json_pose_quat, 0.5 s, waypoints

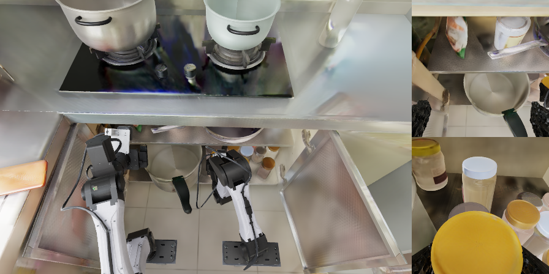R 422 -74 205, 92 0 -38, 0 -100 1, 65. L 275 232 547, 81 -2 -59, -2 -100 0, 94. Camera -102 -16 1218, 54 0 -84, 2 -100 1
{"right": {"position": [0.422, -0.074, 0.205], "rotation": [0.003, 0.832, 0.003, 0.555], "gripper": 0.065}, "left": {"position": [0.275, 0.232, 0.547], "rotation": [0.006, 0.892, -0.008, 0.452], "gripper": 0.094}}

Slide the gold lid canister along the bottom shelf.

{"right": {"position": [0.429, -0.132, 0.215], "rotation": [-0.108, 0.812, 0.160, 0.551], "gripper": 0.052}, "left": {"position": [0.275, 0.232, 0.548]}}
